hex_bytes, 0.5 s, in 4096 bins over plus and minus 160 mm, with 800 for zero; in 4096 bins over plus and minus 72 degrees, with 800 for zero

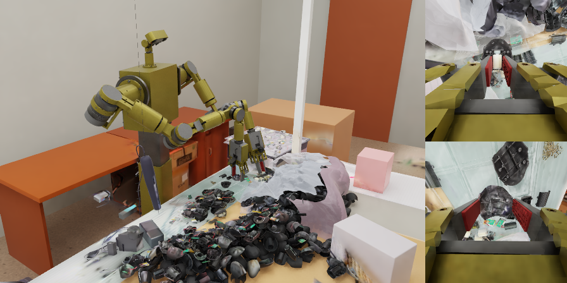R 129 826 1744, 2 99 16, -65 -11 75, 54. L 253 808 1785, 26 90 -35, -81 0 -59, 18. Camera 874, 0 34 94, 100 0 0

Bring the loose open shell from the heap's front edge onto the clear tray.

8147FE93480080080066F800800800800800800BAF
